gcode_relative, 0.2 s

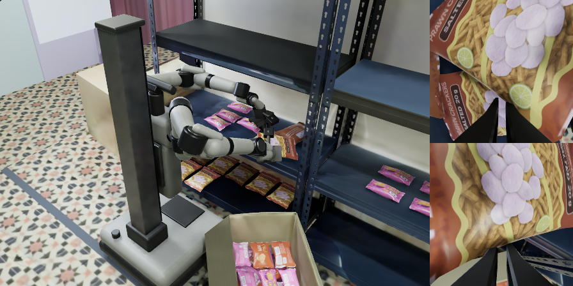R 267 -387 619, 67 26 -70, 49 -86 15, 8. L 361 -294 656, 9 -31 -95, -93 31 -19, 7. Camera -892 -1052 1592, 63 53 -56, 65 -76 0

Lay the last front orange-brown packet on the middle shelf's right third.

T1 G91 G1 X20.8 Y-8.0 Z-6.2 A-2.2 B0.8 C-3.0 S8.6
T2 G91 G1 X24.9 Y-10.7 Z-9.4 A-2.2 B0.8 C-3.0 S7.2
